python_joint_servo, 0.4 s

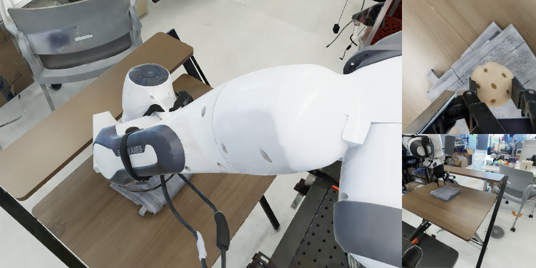R joints 33 58 -26 -89 49 145 110, 704 140 65, 14 14 -98, 75 -66 2, 43. Camera 330 372 812, 35 -46 -81, -79 -61 0
arm.servo_j([0.570, 1.005, -0.452, -1.561, 0.854, 2.535, 1.928])
arm.gripper.move(0.043)

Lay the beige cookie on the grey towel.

arm.servo_j([0.518, 0.963, -0.431, -1.633, 0.892, 2.563, 1.833])
arm.gripper.move(0.003)
